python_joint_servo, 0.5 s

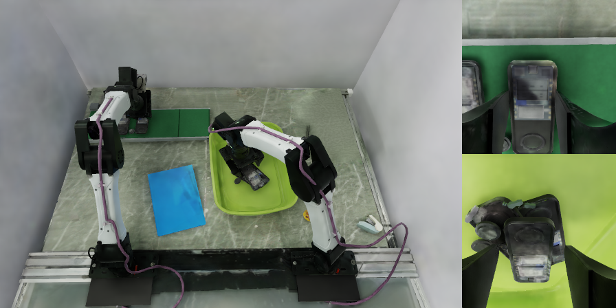R joints 40 121 94 -58 14 11, 320 -82 47, 23 -13 -96, 46 -86 23, 67. L joints 1 135 112 -36 0 0, 556 322 47, 54 1 -84, 2 -100 0, 46. Camera -184 8 942, 53 -3 -85, -2 -100 2
right.servo_j([0.699, 2.115, 1.644, -1.015, 0.247, 0.184])
right.gripper.move(0.067)
left.servo_j([0.022, 2.359, 1.962, -0.620, 0.003, 0.007])
left.gripper.move(0.046)

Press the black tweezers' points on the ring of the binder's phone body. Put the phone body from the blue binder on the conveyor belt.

right.servo_j([0.699, 2.130, 1.649, -1.018, 0.249, 0.191])
right.gripper.move(0.068)
left.servo_j([0.023, 2.362, 1.961, -0.620, 0.003, 0.007])
left.gripper.move(0.030)
